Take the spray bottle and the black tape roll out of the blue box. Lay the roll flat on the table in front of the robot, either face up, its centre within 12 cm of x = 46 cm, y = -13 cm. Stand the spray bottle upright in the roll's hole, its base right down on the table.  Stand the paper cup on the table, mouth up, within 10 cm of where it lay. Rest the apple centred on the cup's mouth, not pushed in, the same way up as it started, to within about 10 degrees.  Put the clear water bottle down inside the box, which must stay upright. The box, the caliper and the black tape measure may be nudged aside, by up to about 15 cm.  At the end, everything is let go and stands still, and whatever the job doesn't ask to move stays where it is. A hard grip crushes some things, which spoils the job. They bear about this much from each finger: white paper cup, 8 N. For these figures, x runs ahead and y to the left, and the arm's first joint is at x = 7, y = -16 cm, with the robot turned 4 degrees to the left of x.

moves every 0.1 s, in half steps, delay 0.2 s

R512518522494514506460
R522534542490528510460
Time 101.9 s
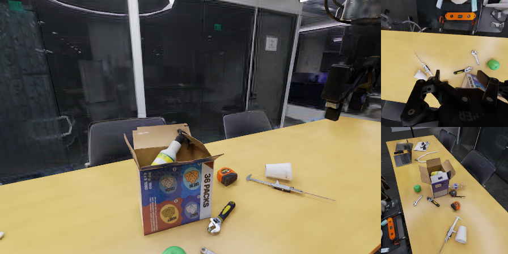C519 R579527344505599514413511453088e635474230

R522532542490526510460
R524542556488532514460
R522546564486538518460
R514536552490532516460
R518540556488536516460
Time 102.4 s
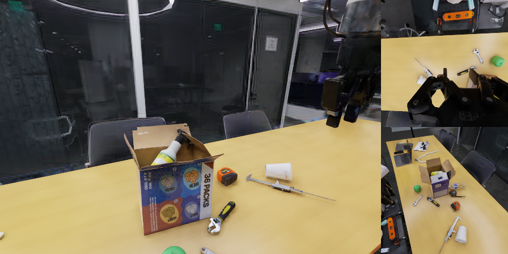C519 R583532348504600509408507462058e633471233

R520542562486540518461
R514530550490532514470
R518532558488536516480
R520534566486540518489
R514524556490532514500
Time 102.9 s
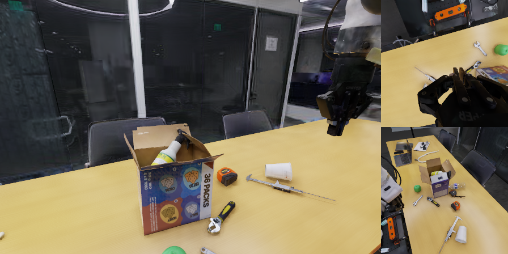C519 R588541357496600500402496483006e627464242

R520530564488536516500
R520534570486540516500
R516524558490532514500
R520530566488536514500
R522534572486540516500
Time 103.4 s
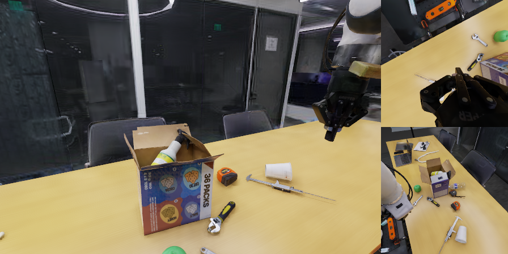C519 R593548366487599494401487504000e624460253

R516526560490532514500
R522532568488536514500
R524536574486540516500
R518526562490532512500
R524532568488536514500
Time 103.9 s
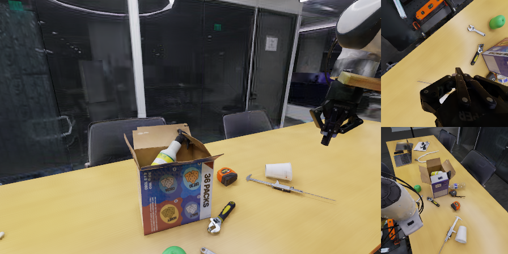C519 R597555375477597490405480525000e622457266

R526538574486540516500
R520528562490534512500
R526534568488536512500
R528538576486540514500
R520526564490532512500
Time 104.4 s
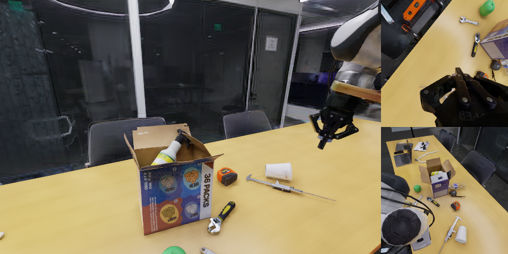C519 R601562384467594488414476545000e620456279

R526534570488536512500
R528538576486540514500
R522528564490534512500
R528534570488536512500
R530540576486540514500
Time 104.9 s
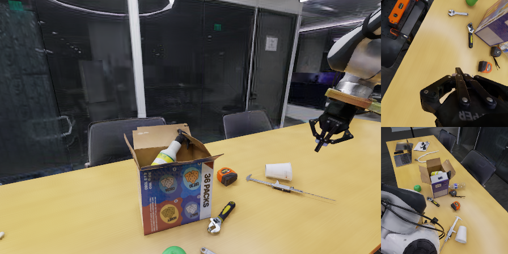C519 R605569393457590489428473564000e619457292

R524528564488532512500
R528534568486534512500
R530538572484540516500
R522526558488532514500
R528532562486534514500
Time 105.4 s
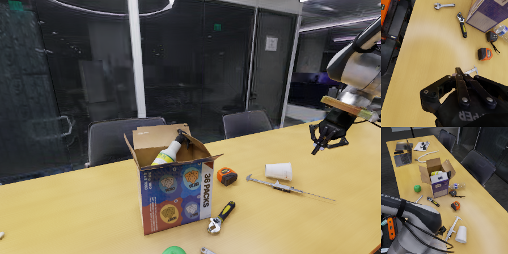C519 R610577403449586492444474579000e619461306

R528534568482538516500
R520522558486530514500
R526528564484532516500
R528534570484538518500
R522524558486530516500
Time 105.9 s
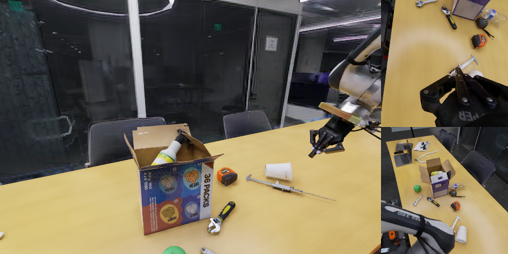C519 R615584412442581497464477590000e620466317

R528530562486534516500
R530534570484538518500
R522524558486530516500
R526530564484532516500
R530534572484538518500
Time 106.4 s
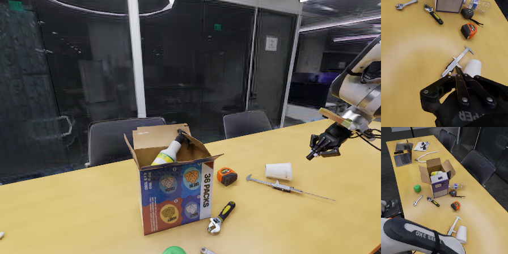C519 R620592422436576504485482597000e622473327

R522524560488530516500
R522526560486530516500
R520524558486530516500
R520522560488530516500
R514514548492522514500
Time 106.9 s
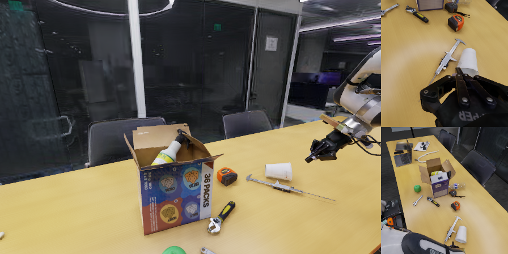C519 R624598429432573510503488599000e625480335

R512510544492520514500
R508506540492518514500
R508504540494518512500
R506502536494516512500
R506502532494514512500
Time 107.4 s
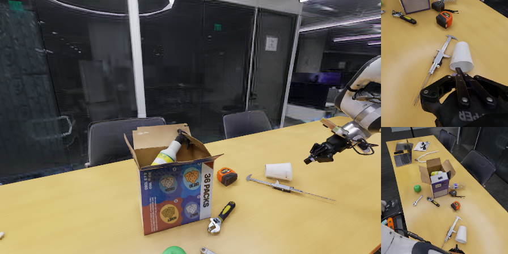C519 R628604436430570516518495598000e627487340

R506500530494514510500
R506500530496514510500
R506500530496514510500
R504498526498512510500
R502496522498508508500
